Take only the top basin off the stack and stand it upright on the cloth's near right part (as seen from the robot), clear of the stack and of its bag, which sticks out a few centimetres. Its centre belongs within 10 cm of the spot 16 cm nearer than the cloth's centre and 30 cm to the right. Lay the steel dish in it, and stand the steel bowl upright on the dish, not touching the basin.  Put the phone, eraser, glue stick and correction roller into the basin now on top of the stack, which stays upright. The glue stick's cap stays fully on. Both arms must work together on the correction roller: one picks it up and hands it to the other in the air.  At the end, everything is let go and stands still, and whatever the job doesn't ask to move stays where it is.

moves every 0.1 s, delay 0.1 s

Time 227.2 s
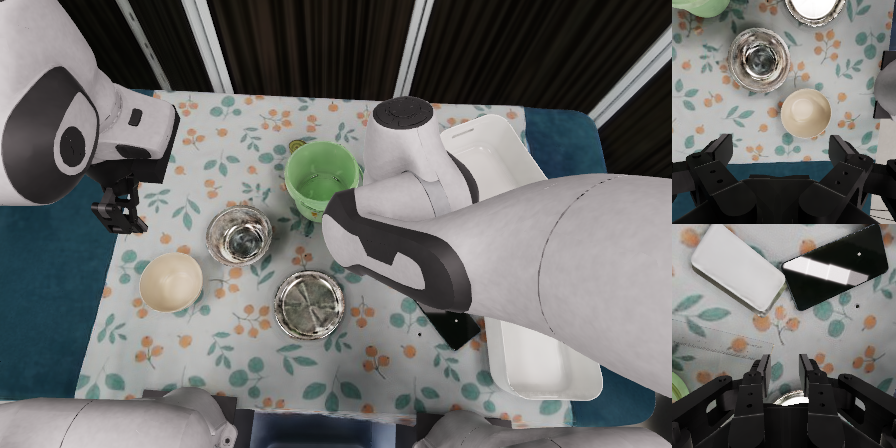C568 R525683310507598482521481404026e555546236 L435642315500600495493495400085e435553201

R455503501494498501500 L494500500
R453504500494498501500 L495500500
R452505500494498501500 L497500500
R447505500494497501500
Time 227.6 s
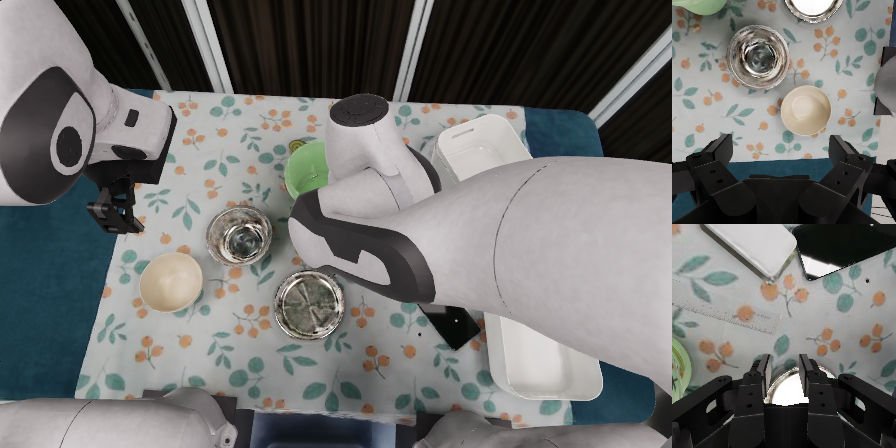C568 R513684311508598481524479405026e552547241 L434642315499600495492495400085e435553201

R456504500494498501500
R455504500494498501500
R458504501494498501500
R459504501495497501500
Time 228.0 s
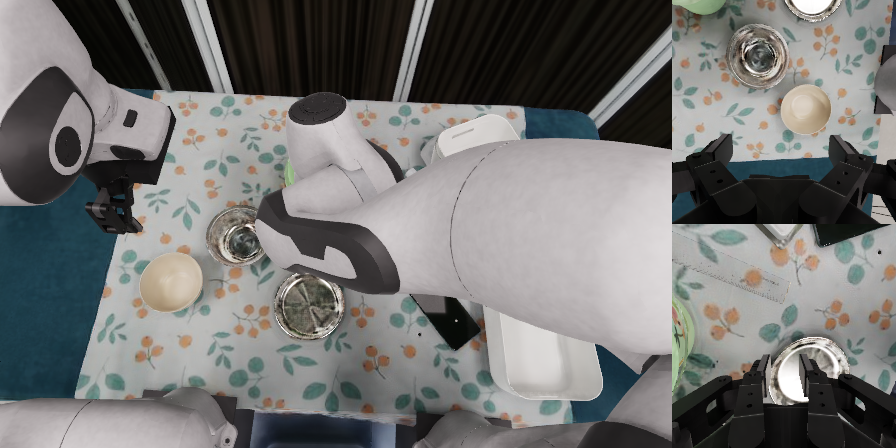C568 R502685311508598480527478406026e549549247 L434642315499600495491495401085e435553201

R461504501495497500500
R467504500495498500500
R474507500495498499500
R480509499496499499500
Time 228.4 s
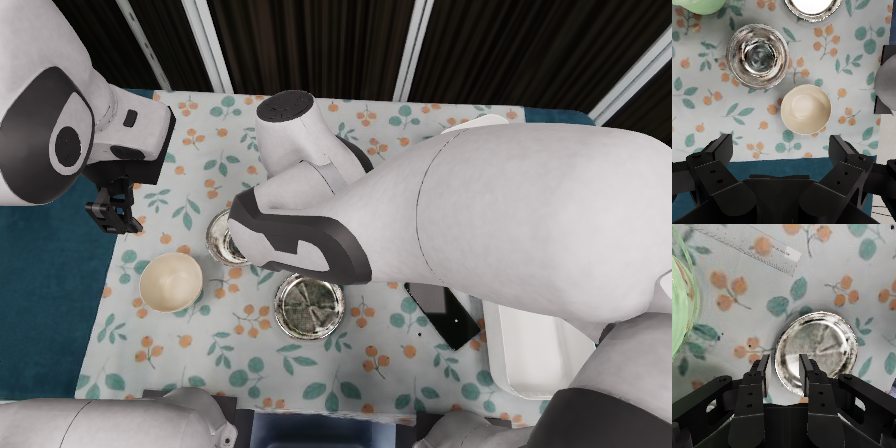C568 R492685311508597479530477407026e546551251 L434642315499600495491495401085e435553201

R484510499496499499500
R486510498496499499500
R486510499497499500500
R486509499497499500500
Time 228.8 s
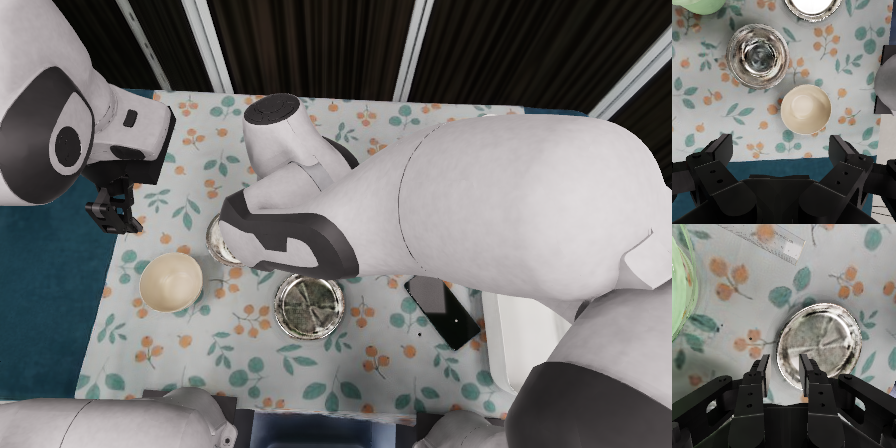C568 R489688311509597478530476408026e545552254 L434642315499600495491495401085e435553201

R485509499
R487508500
R488506501
R490504501
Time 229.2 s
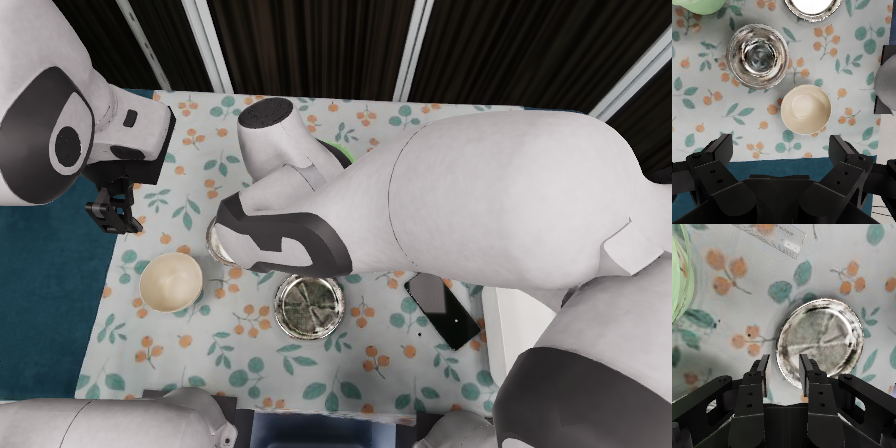C568 R488689310509597477531475408026e544553256 L434642315499600495491495401085e435553201

R491503502
R491503502
R491503501
R493503501
